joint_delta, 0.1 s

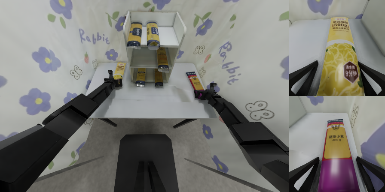R joints -9 36 9 -59 -35 14 8, 593 -456 20, 86 4 -51, 5 -100 0, 99. L joints 32 -24 -43 50 46 10 -10, 714 280 12, 83 -4 -55, -4 -100 0, 99. Torso joints 40. Base. Camera 218 26 587, 50 -1 -87, -1 -100 1

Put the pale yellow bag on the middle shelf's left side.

R490500504513503503499501 L504501500493500496501501 B500500500
